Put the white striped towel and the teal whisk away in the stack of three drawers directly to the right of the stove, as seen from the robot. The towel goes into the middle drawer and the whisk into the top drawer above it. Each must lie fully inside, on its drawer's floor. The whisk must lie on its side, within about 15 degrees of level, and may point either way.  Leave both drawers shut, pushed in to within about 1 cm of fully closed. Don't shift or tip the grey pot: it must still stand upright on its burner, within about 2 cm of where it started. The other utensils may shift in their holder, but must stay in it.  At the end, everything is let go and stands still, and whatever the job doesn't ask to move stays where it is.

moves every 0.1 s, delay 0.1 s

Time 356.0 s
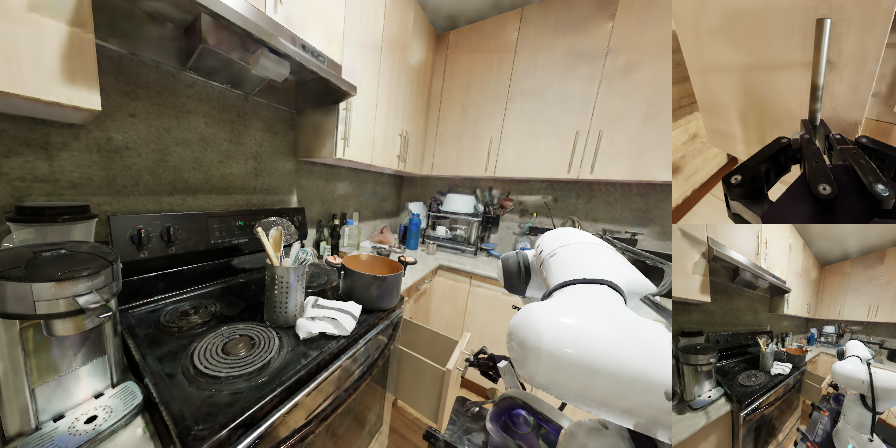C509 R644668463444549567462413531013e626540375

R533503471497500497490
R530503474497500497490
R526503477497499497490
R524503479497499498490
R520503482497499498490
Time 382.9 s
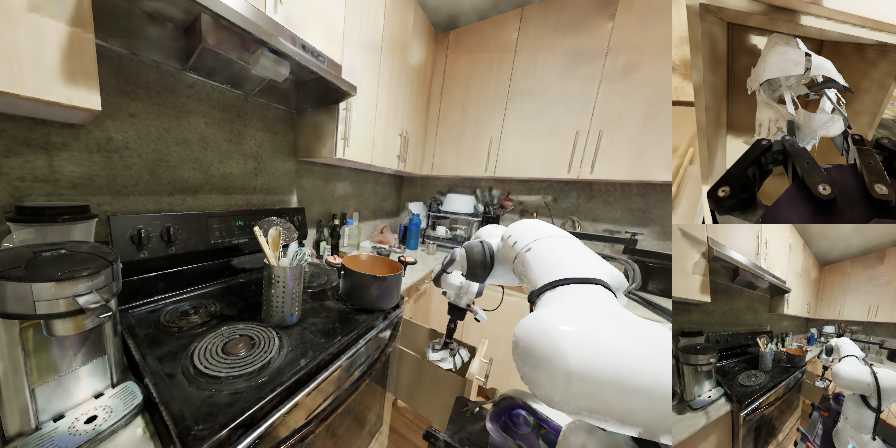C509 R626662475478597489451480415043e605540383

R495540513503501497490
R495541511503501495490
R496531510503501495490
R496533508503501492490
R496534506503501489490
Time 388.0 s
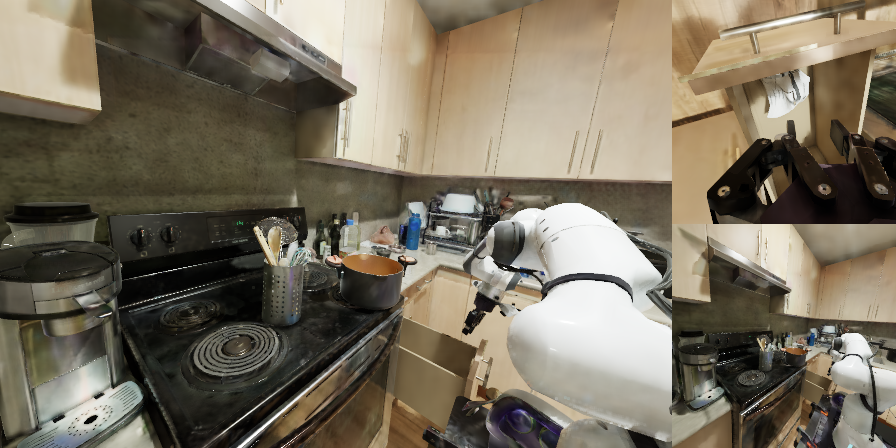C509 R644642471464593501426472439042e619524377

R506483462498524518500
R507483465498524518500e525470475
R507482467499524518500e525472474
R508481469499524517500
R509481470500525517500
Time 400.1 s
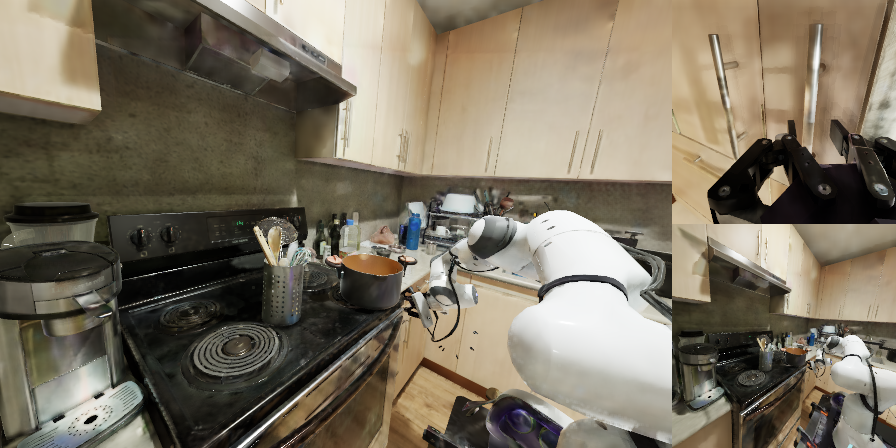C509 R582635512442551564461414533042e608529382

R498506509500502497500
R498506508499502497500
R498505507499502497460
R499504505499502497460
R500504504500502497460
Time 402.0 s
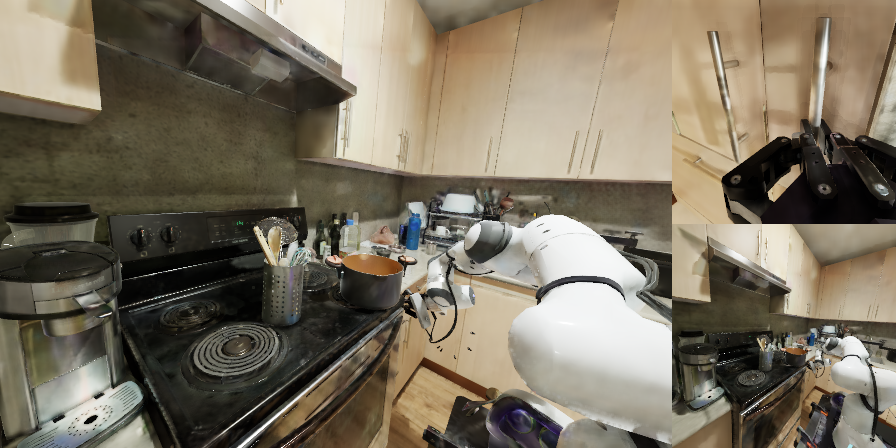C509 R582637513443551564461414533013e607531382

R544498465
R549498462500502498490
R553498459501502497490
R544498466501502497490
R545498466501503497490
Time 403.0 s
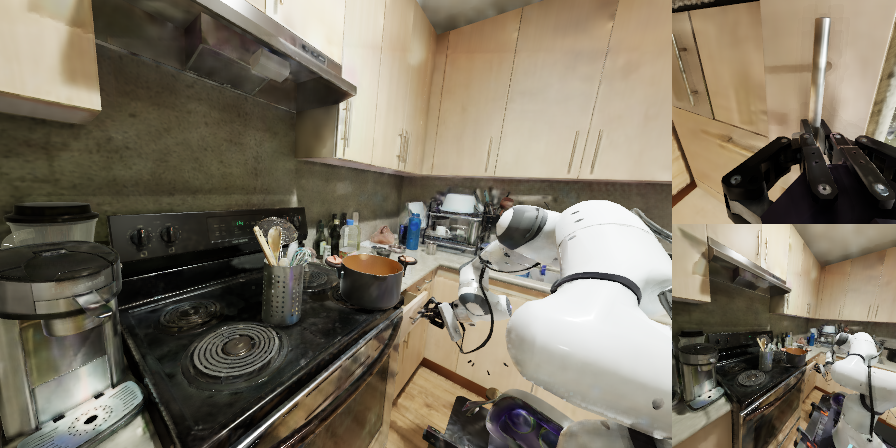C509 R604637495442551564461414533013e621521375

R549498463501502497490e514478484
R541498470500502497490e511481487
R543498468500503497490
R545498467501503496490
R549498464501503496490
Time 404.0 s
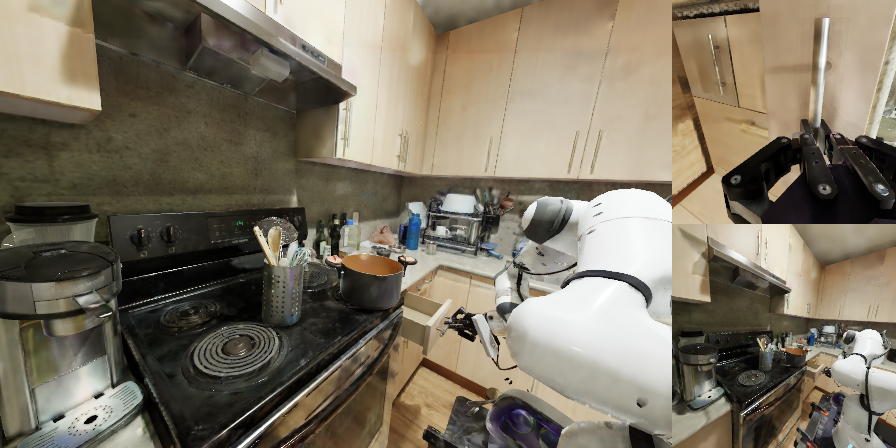C509 R625637476442551564462414533013e630514367

R543498470501502496490
R544498469501502496490
R548498466501502496490
R540498472501502496490
R542498471501503496490
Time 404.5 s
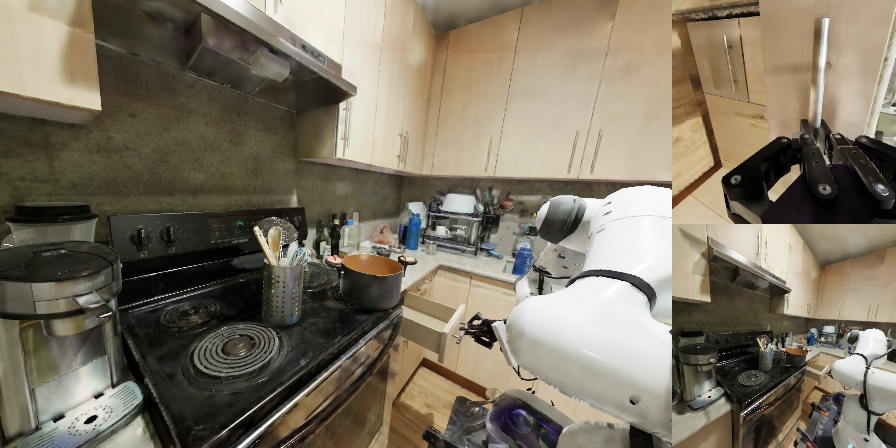C509 R637637467442551564462414533013e634512363

R542498471501503496490
R541498472501503496490
R537498476501502496490
R534498478501502496490
R530498482501502496490
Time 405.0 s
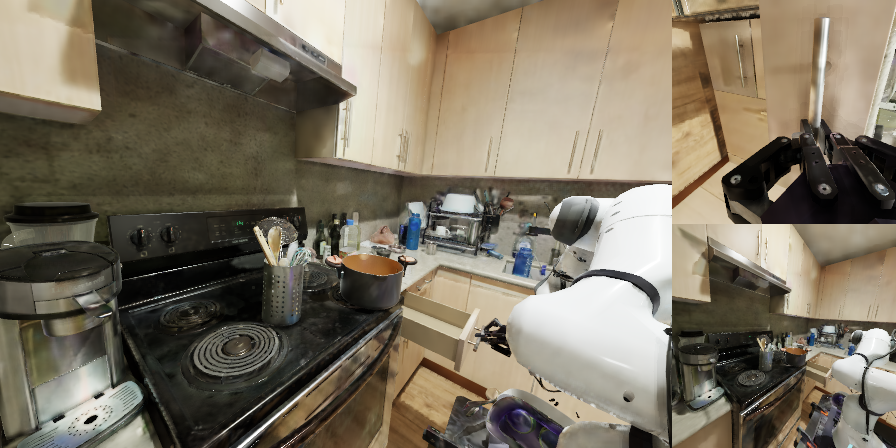C509 R648637458442551564462414533013e638511359

R527498484501502496490
R524498487501502496490
R521498489501502496490
R520498490501502496490
R520498491501502496490
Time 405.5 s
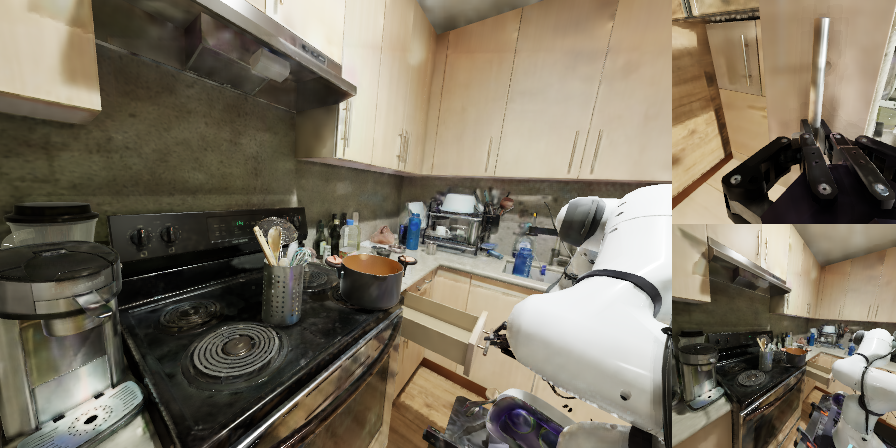C509 R652637454442551564462414534013e640511357

R520498490501502496490
R521498490501502496490
R520498491501502496490
R518498492501502496490
R515498494501502496490
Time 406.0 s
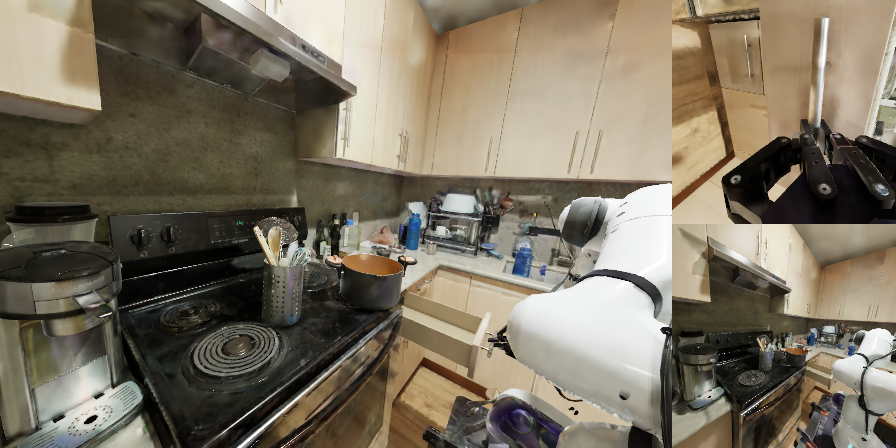C509 R654637452442551563461414534013e640511357

R514498496501502496490
R513498497501502496490
R513498497501502496490
R513498497501502496490
R513498497502502496490
R513498497501502496490
R513498497501502496529
R513498497501502496529
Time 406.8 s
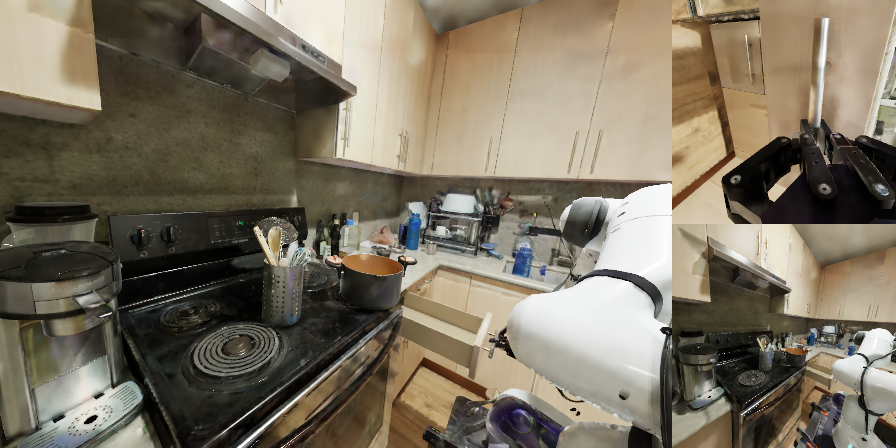C509 R655637452442551563461414534013e641511356

R513498497501502496529
R508497498502501497521
R501496500502501498511
R497496501
R496496501
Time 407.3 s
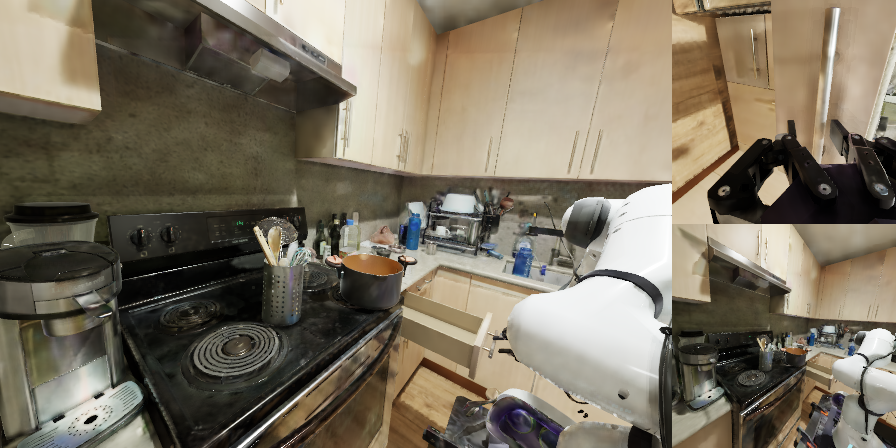C509 R659637451445553564459415535042e641511356

R495496501
R496497499
R497498498
R499499498
hold
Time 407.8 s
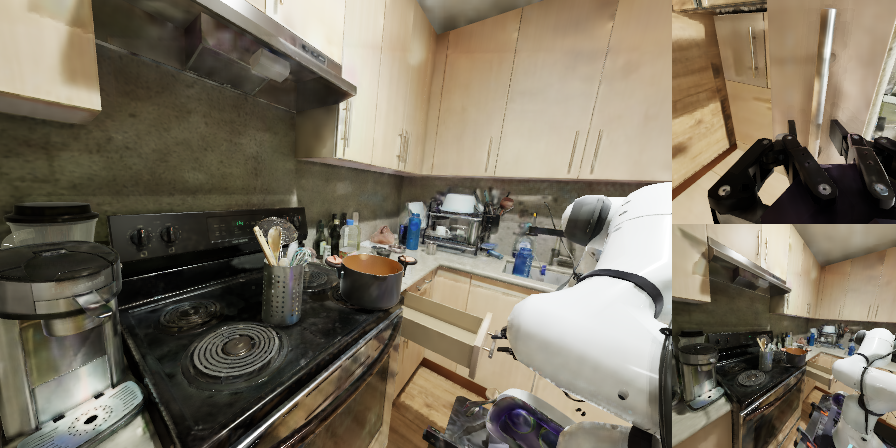C509 R658636451445553565459415534042e641510355

hold
R505490489
R510479479
R501466480498499500512
R489455485495499500512
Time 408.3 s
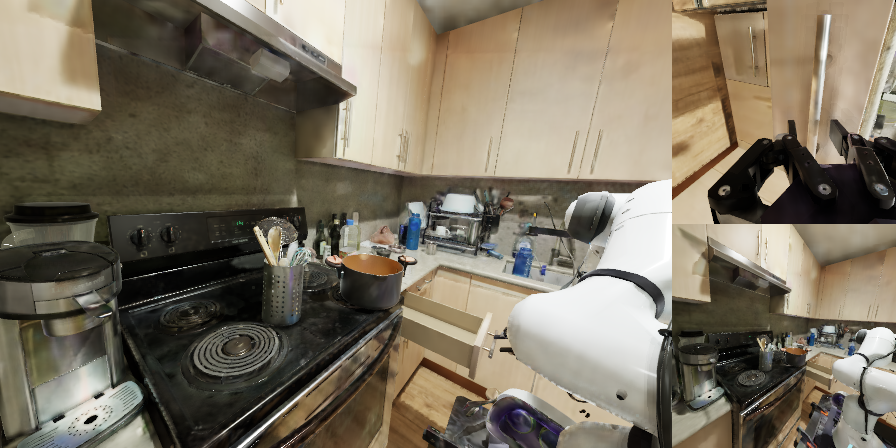C509 R660634449446553566459415534043e640507354

R468447497491498500510
R452444506488497500500
R443444513485498499500
R440445515483498499500
R442446514483499498500
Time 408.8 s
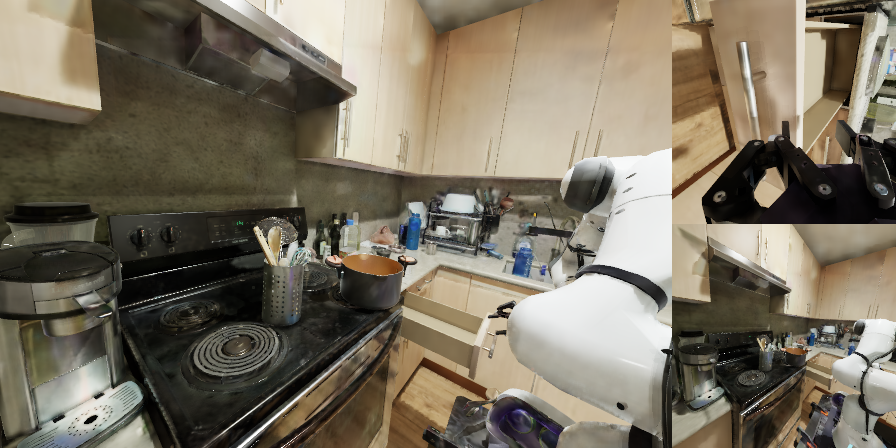C509 R649615451446557561459418540054e630491350

R446446513483500498500
R448446511484501498500
R450447510484501498500
R450447509484501498500
R450447509484501498500
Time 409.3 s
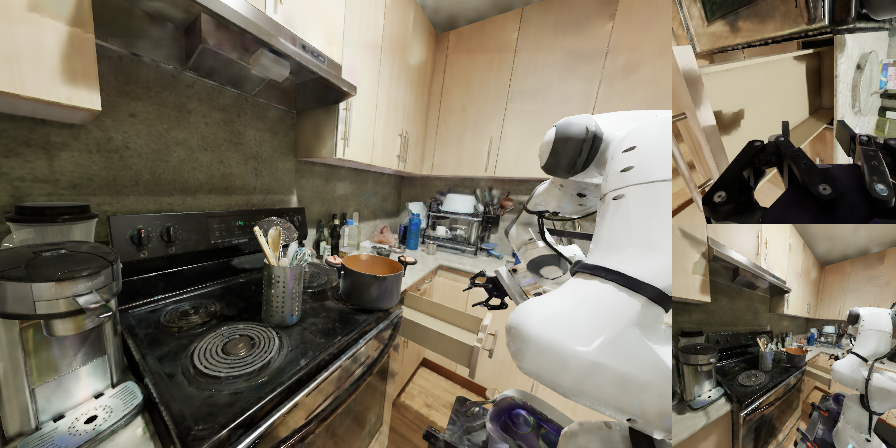C509 R625592458447569549456428554054e611476345

R450447508484502498500
R450447507484502498500
R450447505484502498500
R449447504484502498500
R449446502483502499500
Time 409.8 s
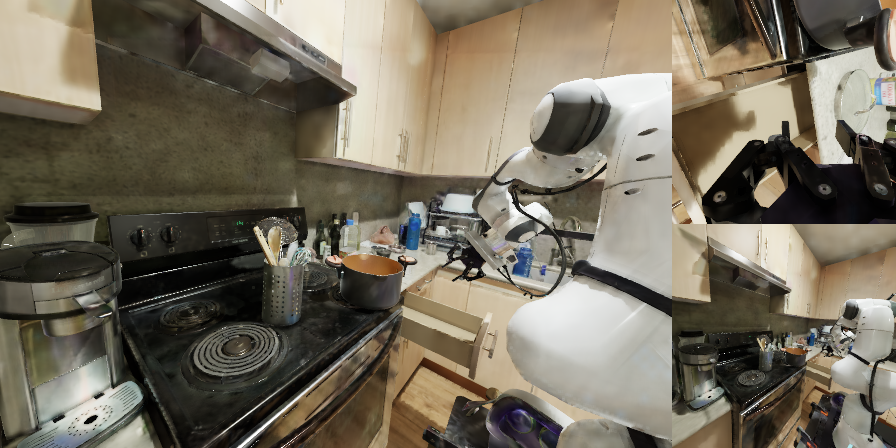C509 R607574462449577538454438564054e601469339

R449445502483501499500
R450444501482501499500
R451444501482501499500
R451446500482502499500
R451449499483502499500
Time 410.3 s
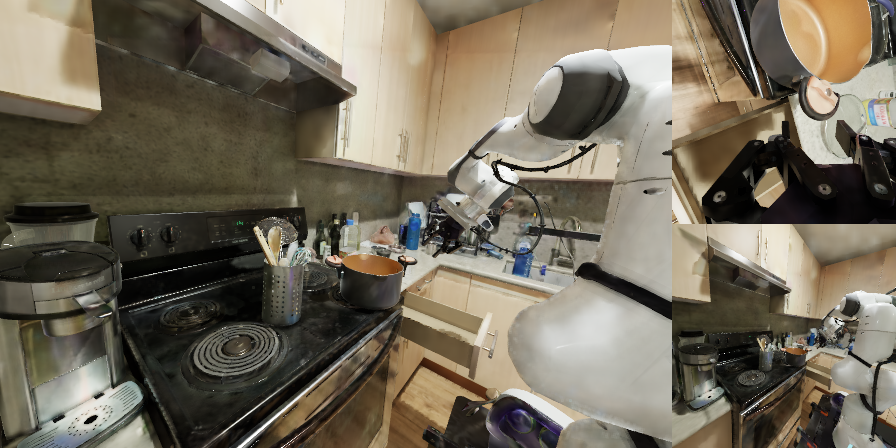C509 R586553462451584524453451574054e593466333

R451454497483502498500
R450458495483502498500
R455466494485502498500
R459473493486502497500
R467479493488501497500
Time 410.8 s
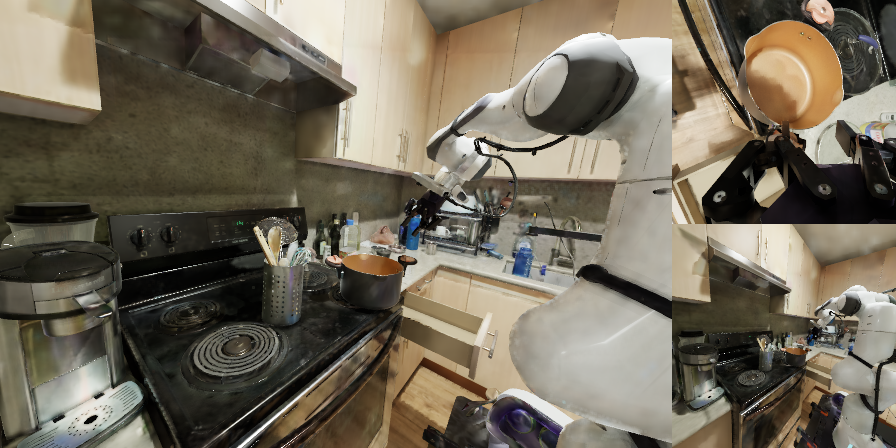C509 R563536459451587511453464581054e589465331

R468483491488501497500
R467485490489502498500
R468488490489502497500
R466490488490502497500
R465492486490502497500
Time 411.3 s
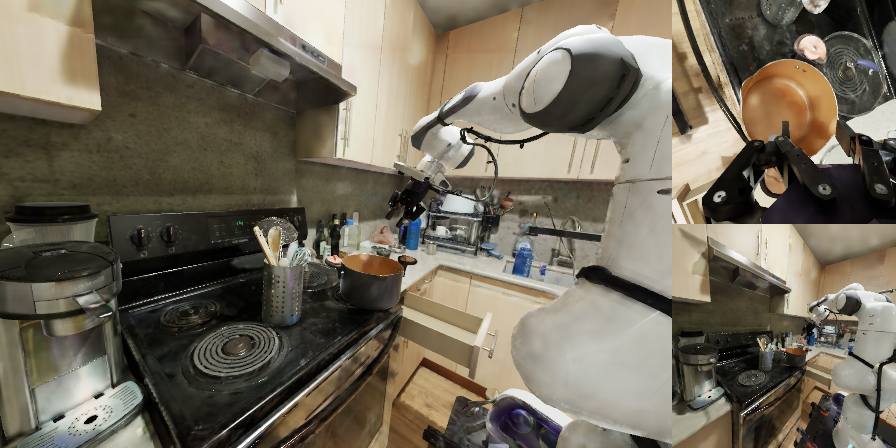C509 R550531455452588504453471583054e587465331

R466493485491502497500
R466495483491502497500
R466497481492502497500
R466498480492502496500
R466502478492502496500
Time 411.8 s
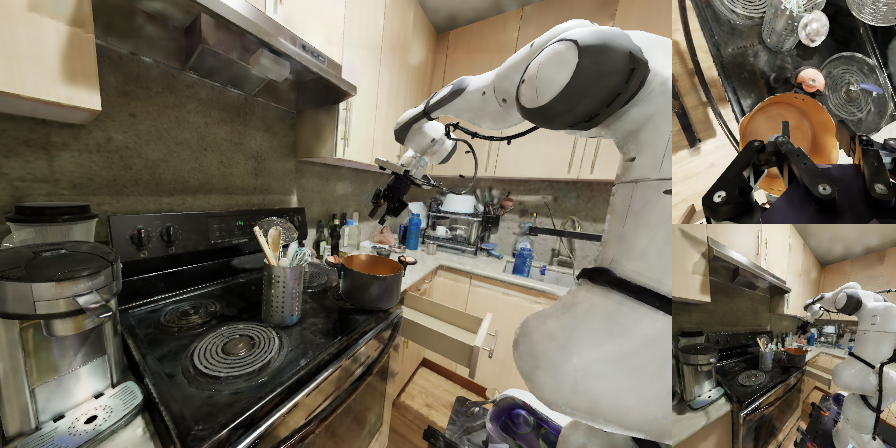C509 R533529449452588498452476585054e584465331

R466505476492502496500
R467508475493503496500
R478506482495503496500
R478507483496503497500
R475507484496504497500
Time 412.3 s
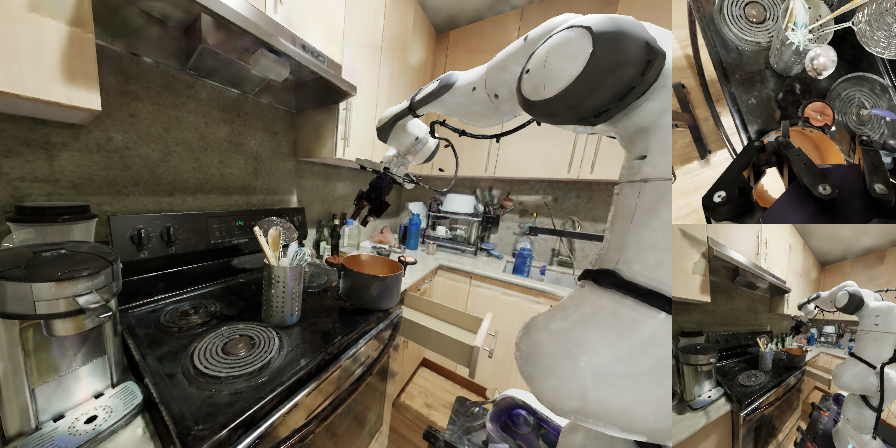C509 R519530440453588492451482585054e581464329

R469508482496504497500
R474506486497504497500
R473506485497504498500
R472506484496504498500
R469507483496504498500
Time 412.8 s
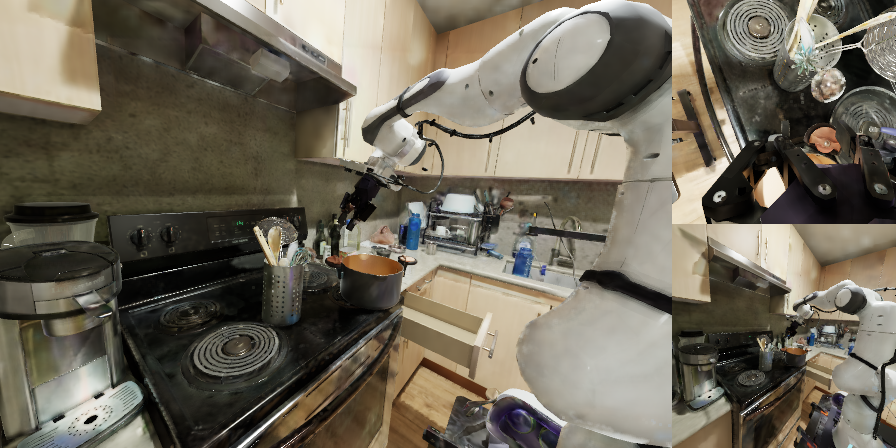C509 R507533433454588489451485586054e579464327

R473505487497504498500
R476504489497504499500
R480503491497504499500
R483503493497504499500
R484502494497503499500
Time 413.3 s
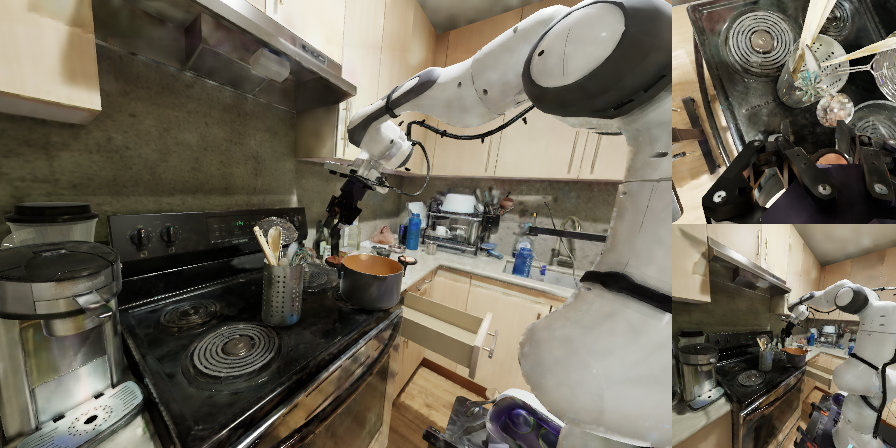C509 R496536426455589487451488586054e578463326

R486501496497503499500
R488500498498504499500
R490500500498504499500
R491501500498504499500
R491501500498503499500
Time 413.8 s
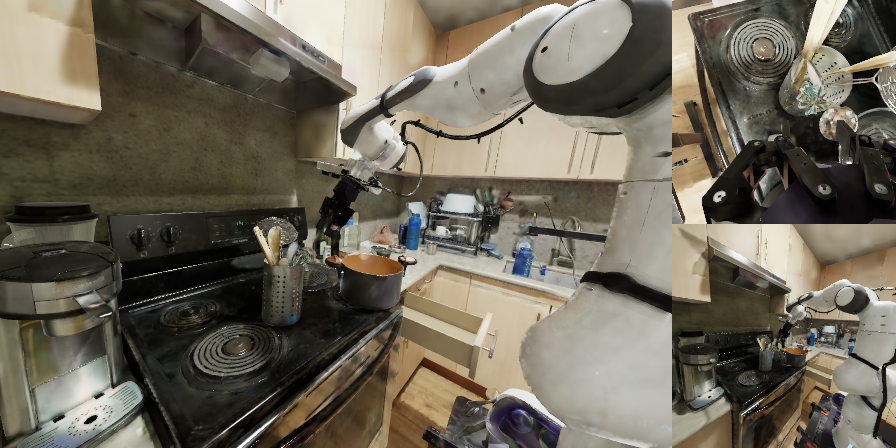C509 R492536423456589486451489586054e577463325

R491501500498503499500
R493500502498503499500
R495500503498504499500
R497500505498504499500
R498500505498503499500
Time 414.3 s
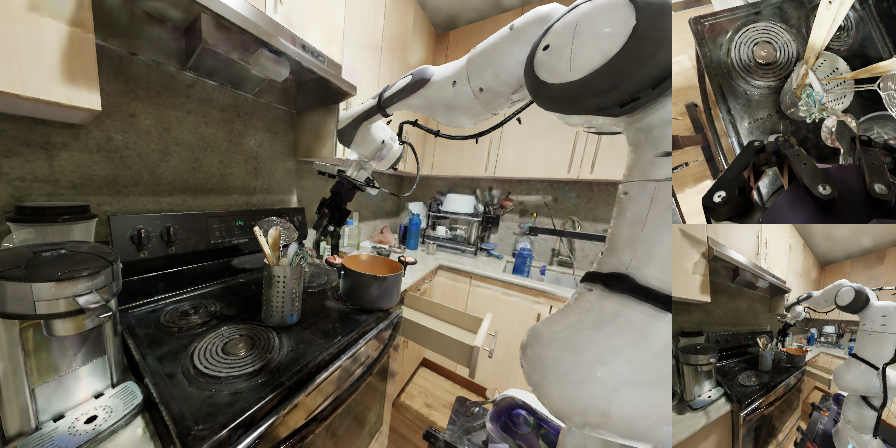C509 R490537422456589486451489586054e577463325

R498500506498503499500
R498499506498503499500
R498499506
R499499506
R499500506
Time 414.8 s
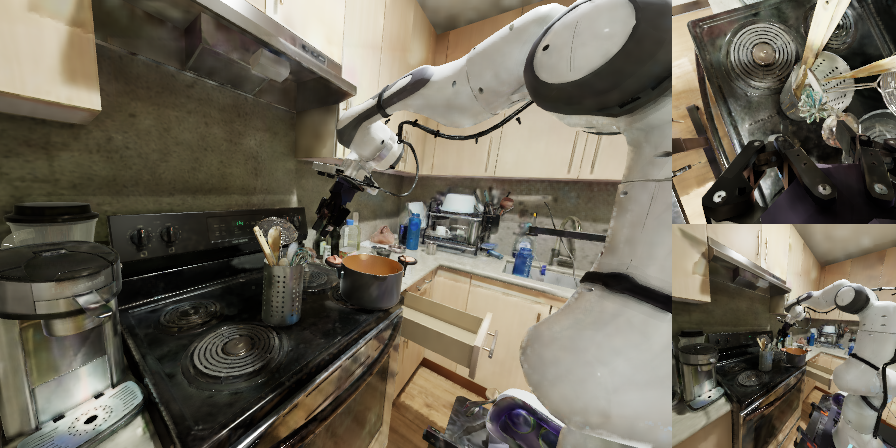C509 R489537422456589486453491588054e576464325

R500500505
R500500503
hold
hold
R501499497
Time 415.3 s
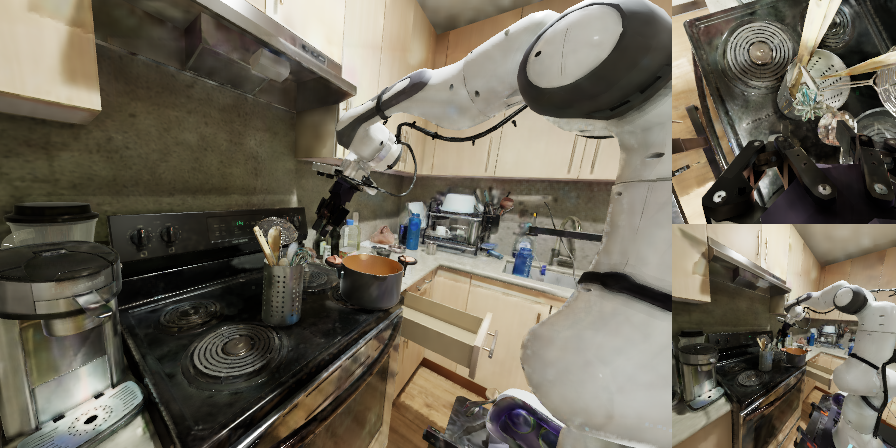C509 R489537424456589486454491588054e576464327

R501499497
R501499497
R502499497
R502499497
R502499497
R502499498
R502499499
R502499499
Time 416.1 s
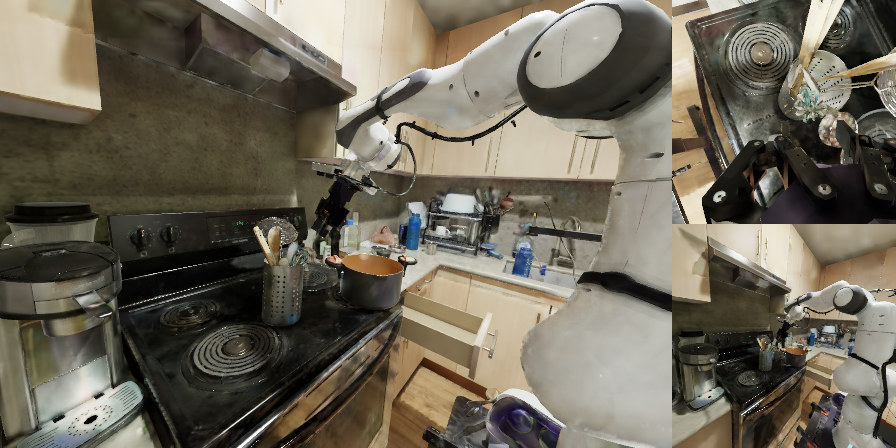C509 R489537423456589485453491588054e576464327

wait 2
R493509500500503500500
R485519502500506500500
R479529502501507500500
R475535503501507501500
R479530504501505501500
R482529504501504501500
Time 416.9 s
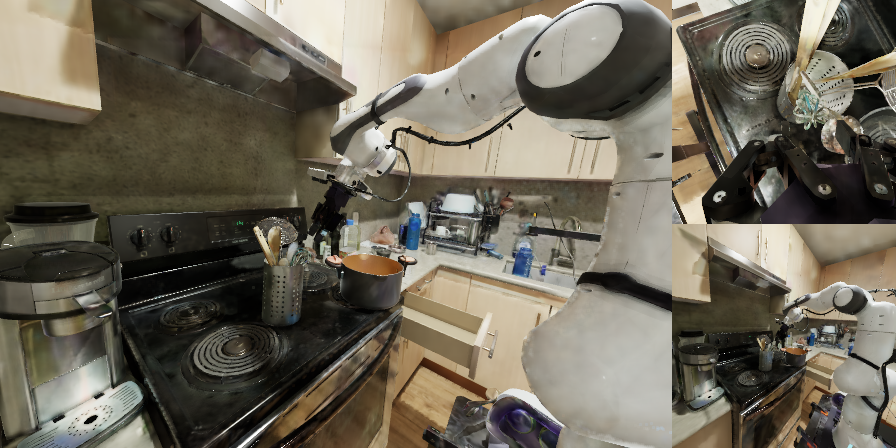C509 R484543422456589487458493591054e575465328

R484526505502503501500
R485525504502502501500
R487520503
R488518503
R489516504
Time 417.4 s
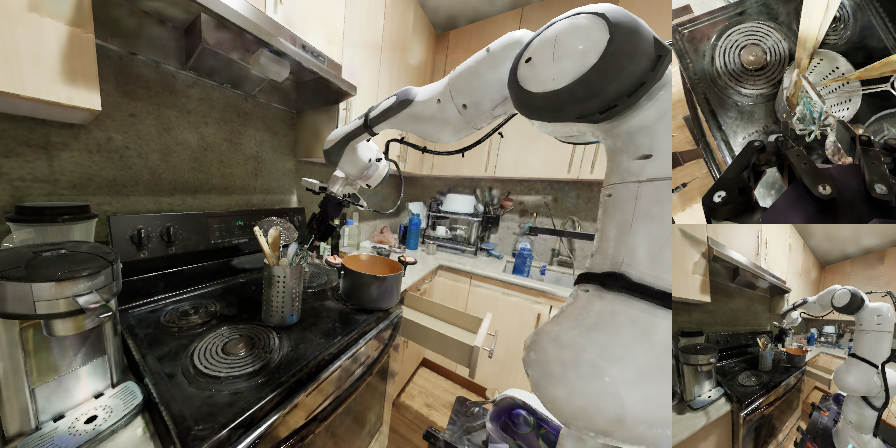C509 R481549422455589487459493591054e575465330

R490516504
R490516504
R489516503
R489516503
R490515503
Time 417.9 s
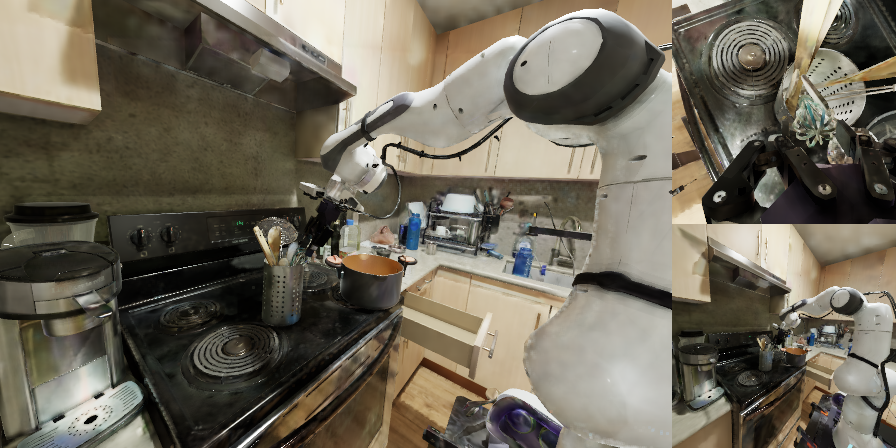C509 R480552422455589487459493591054e574466332

R491513504
R493510504
R493508504
R494507504
R494507504
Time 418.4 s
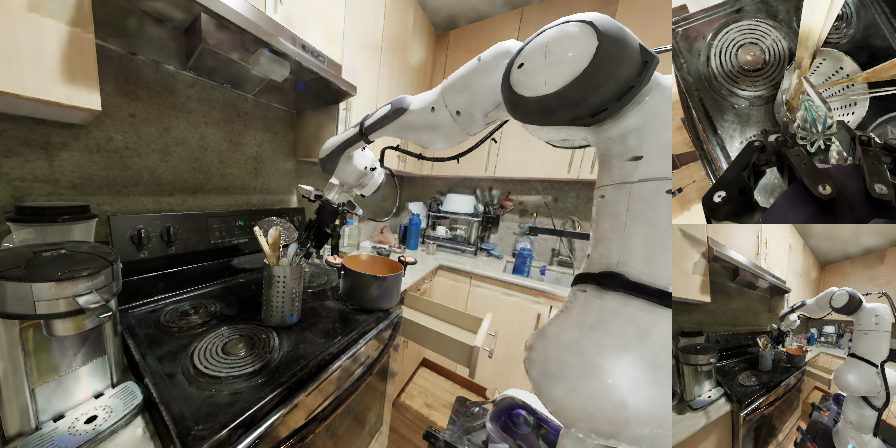C509 R479554422455589488460492591054e574466333

R495507503
R497505502
R498503501
hold
hold
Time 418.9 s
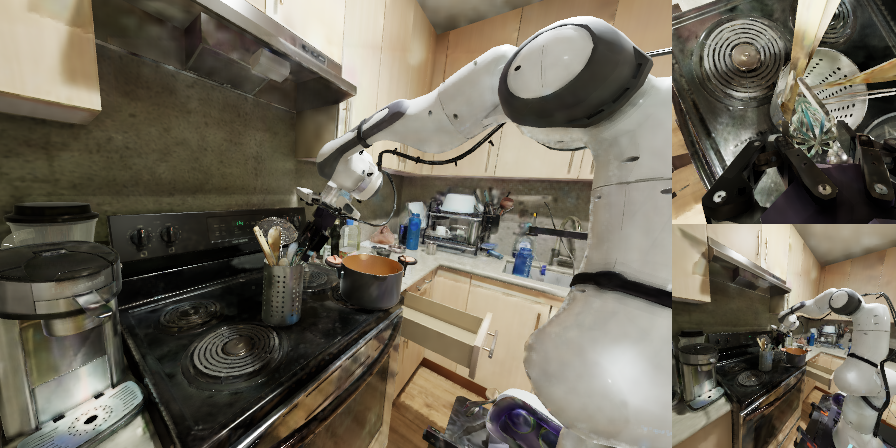C509 R477556423455588489461491591054e573467334

hold
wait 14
R501499500500500500460
R501499500500500500460
R501499500500500500460
R501499500500500500460
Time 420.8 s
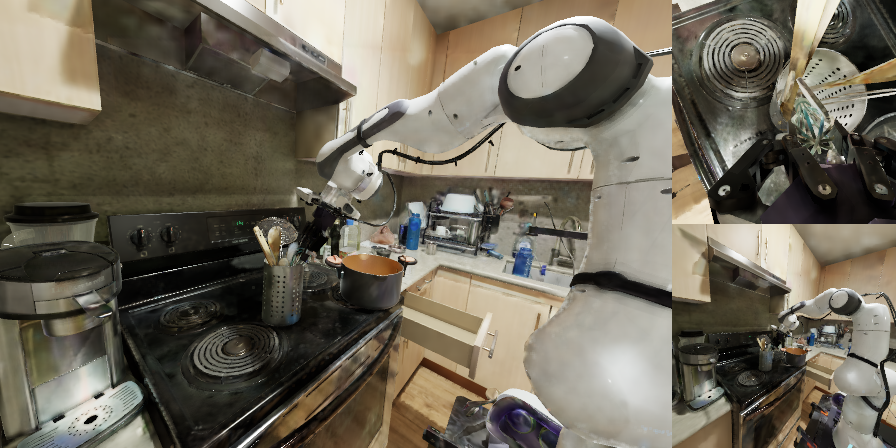C509 R477556423455588489461491591037e573467334

R501500500500500500468
R501500500500500500474
R501500500500500500474
R501500500500500500474
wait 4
R504492500
R507483501
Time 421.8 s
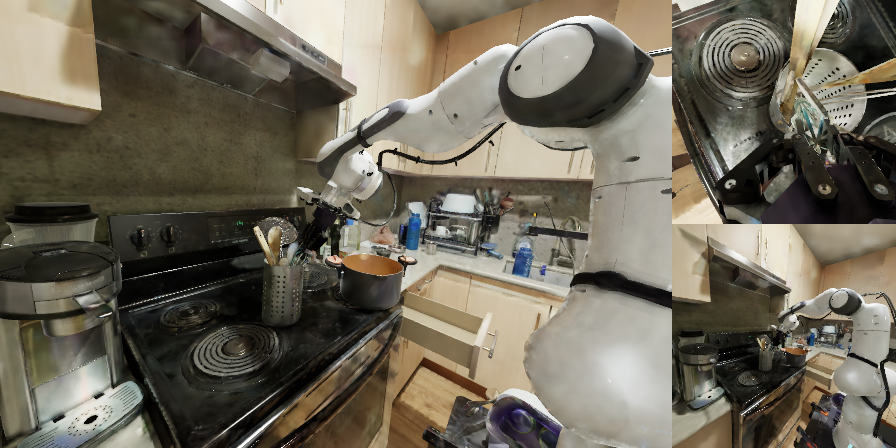C509 R477555423455588490461491591026e574467333

R512473502
R515465501
R518457502
R520452502
R520449502
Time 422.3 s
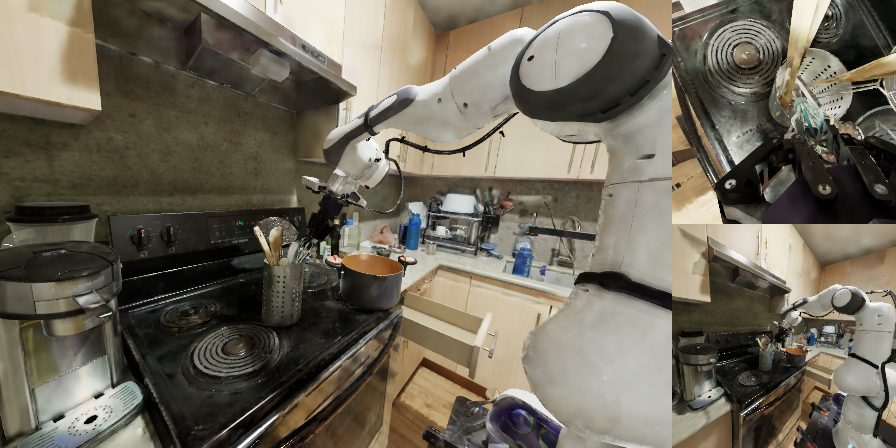C509 R483544425455589491461489591026e575465329

R520448502
R519448502
R519448502
R518448503497499501490
R518448503497499501490
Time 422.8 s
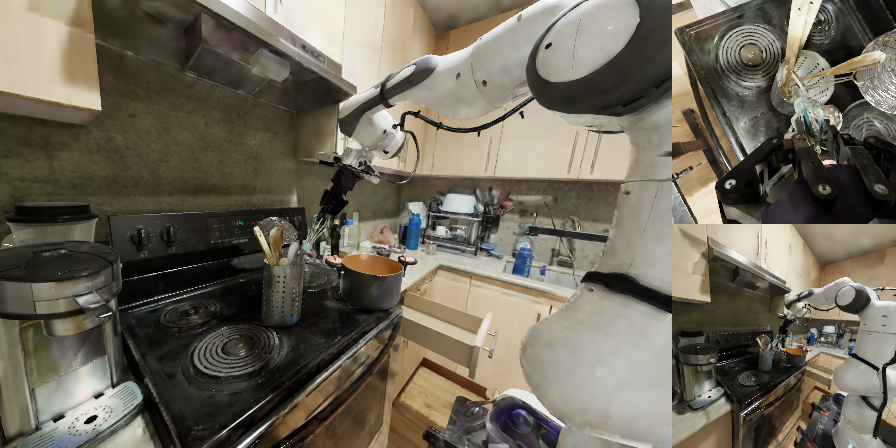C509 R492525426456589492461489591026e577463324

R518449504497499502490
R518449505
R519449505
R519449505
R512464504
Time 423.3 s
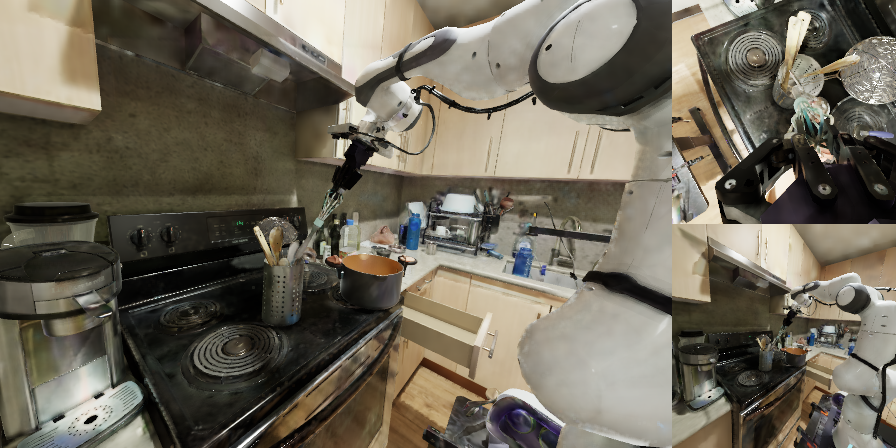C509 R499509427455589491461490592026e578463323

R505479503
R499492503
R497498502
R496500503
R496500503
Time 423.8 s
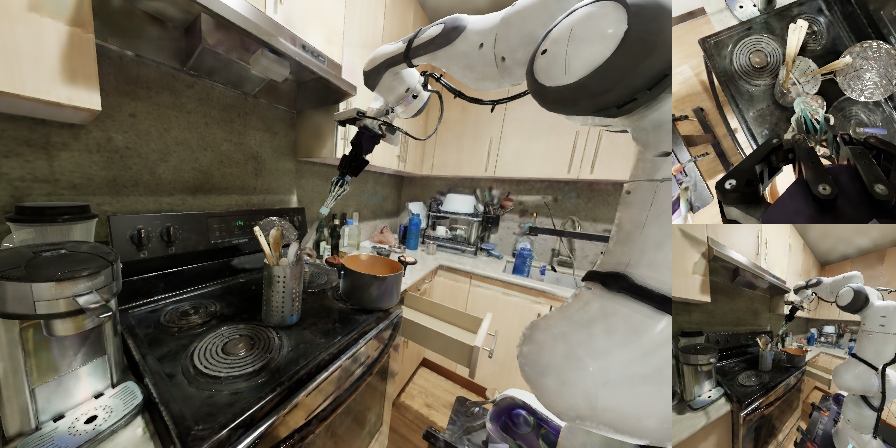C509 R502501428455589490461491592026e579463325

R497500502
R497499500
R499498499
R500498498
hold
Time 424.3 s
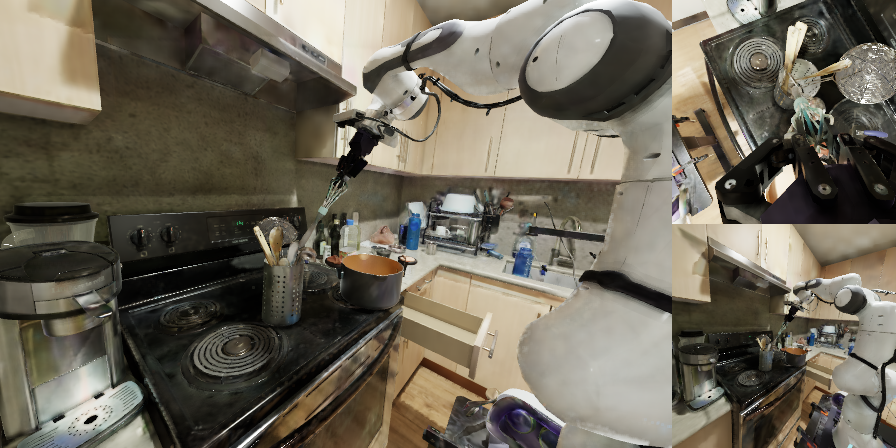C509 R501501428454588489460491591026e579464327

hold
hold
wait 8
R500502499
hold
hold
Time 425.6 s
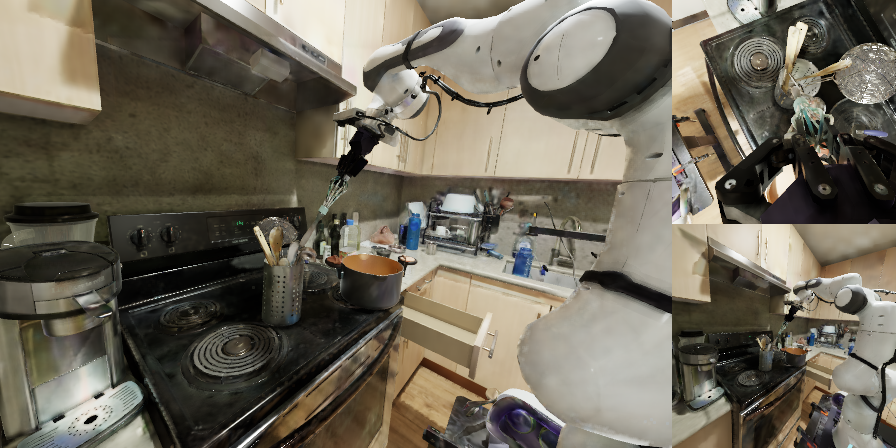C509 R501501428455588489460491591026e579464326

hold
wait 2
R514497507501504500490
R527494512500507501490
R539492516500510501490
R532493512500509501490
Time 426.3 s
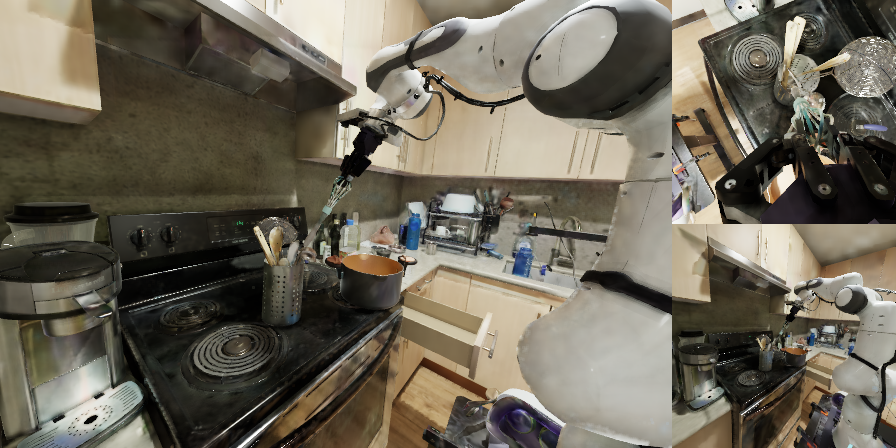C509 R507500431454588491465491593026e579463325

R534494511499509501490
R534494510498509501490
R539493512498511501490
R531494508498508501490
R532494508498508501490
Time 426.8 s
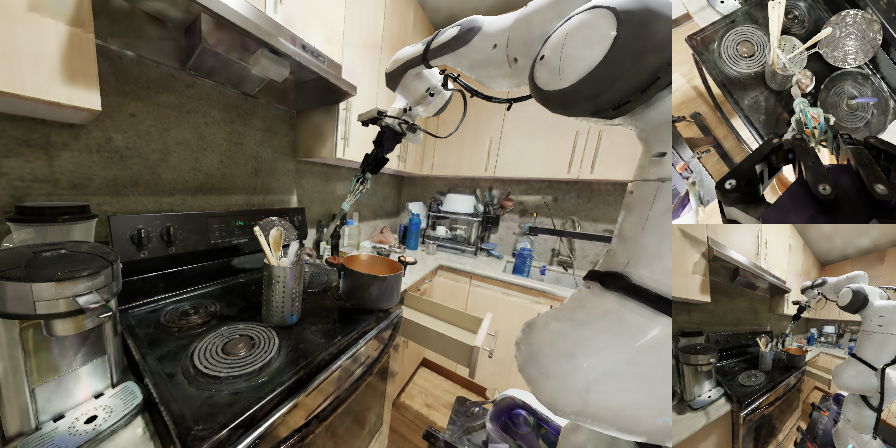C509 R520498436453588497476491597026e581463323

R534493509498509502490
R539493511498511502490
R531494508498508501490
R532494509497508501490
R533493510497509501490
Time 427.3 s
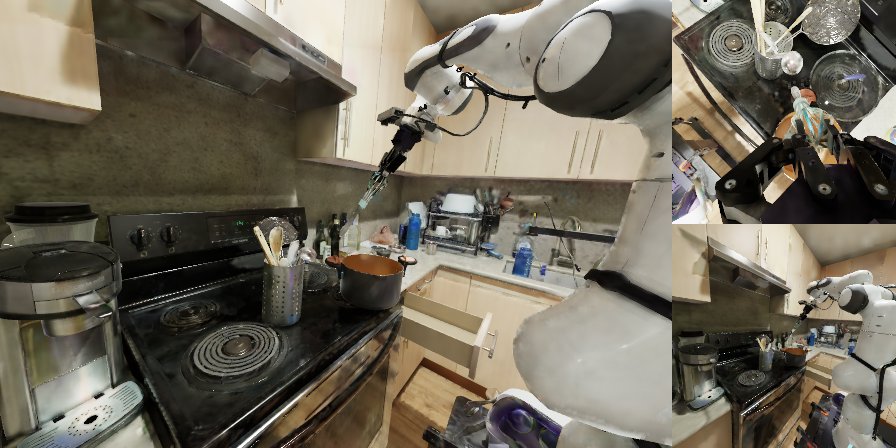C509 R535496441452588502488491599026e584462322

R538492513497510502490
R530492511498508502490
R531490512498508502490
R533490513498509502490
R538488515498510502490
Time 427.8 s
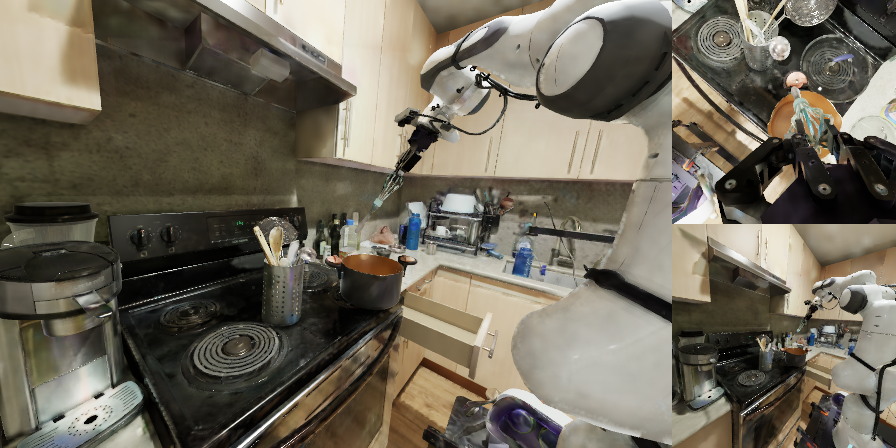C509 R548494445451587507501492600026e585462322

R529490513498507502490
R531492515497508502490
R532493518497508502490
R537494522497510502490
R541497526497510502490
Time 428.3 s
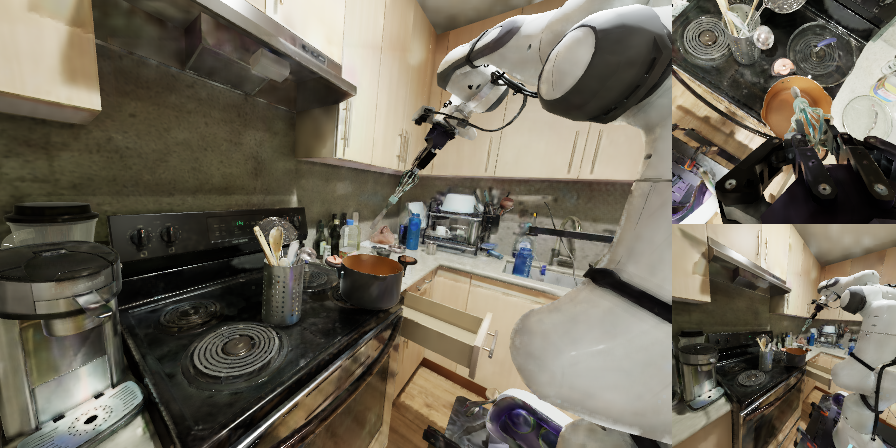C509 R560491448451587512512492599026e587462323

R542500528497511502490
R540502528497510502490
R539506529497510502490
R539508531497510502490
R537510532498510502490
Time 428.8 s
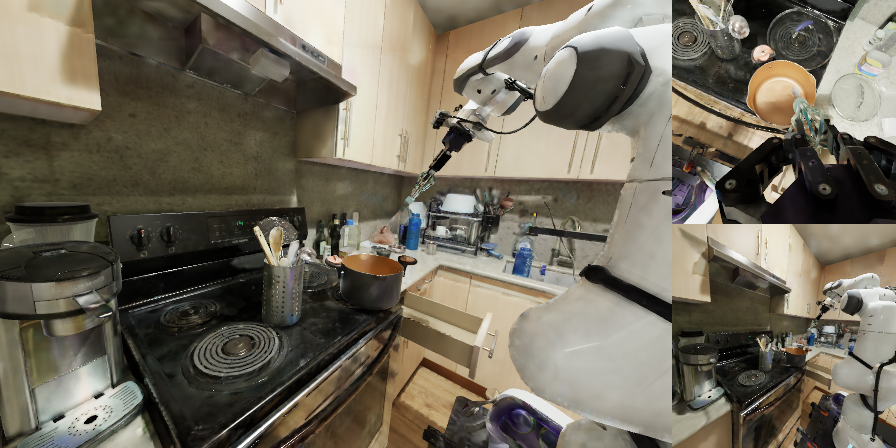C509 R576492455452586518526495596026e591464328

R536513534498510501490
R535516537499511501490
R534517538499511501490
R534521539500511501490
R533524539500510501490
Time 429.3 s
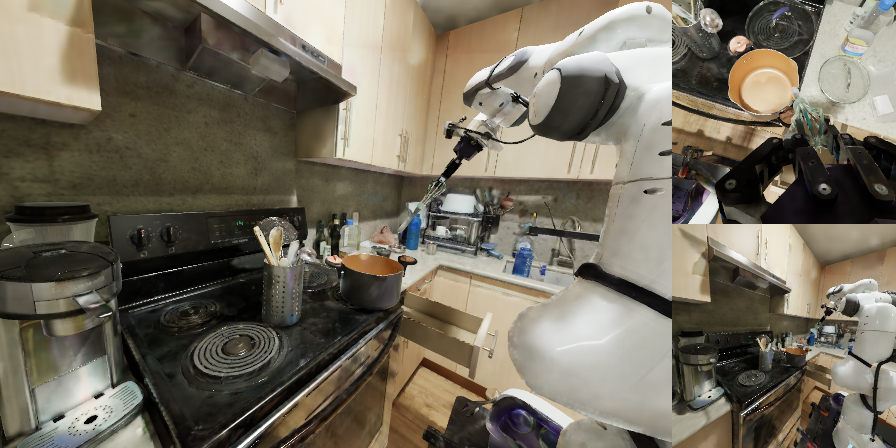C509 R590497463453585522538498592026e594466334

R533527540500510500490
R531529540499510500490
R530531539499510500490
R530533539499510500490
R529536537500509500490
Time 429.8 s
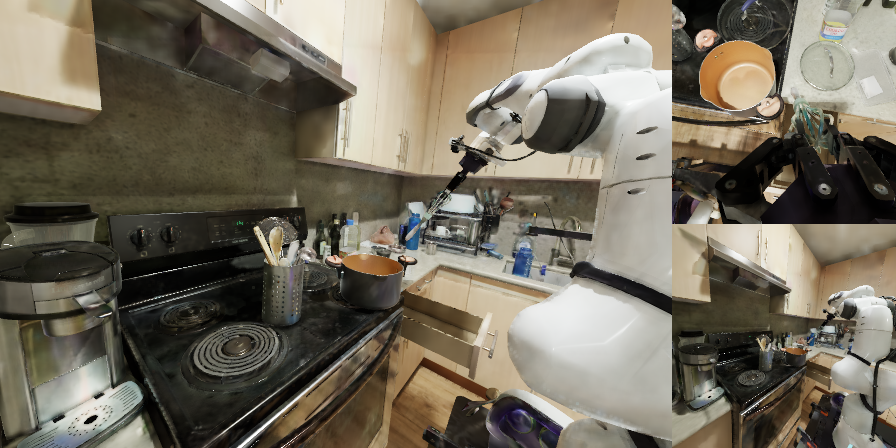C509 R601508473454585526549500587026e598470340

R527538535500508500490
R525537532500507500490e506517526
R521539529500507500490e504515523
R518541527500506500490
R513541525501505500490
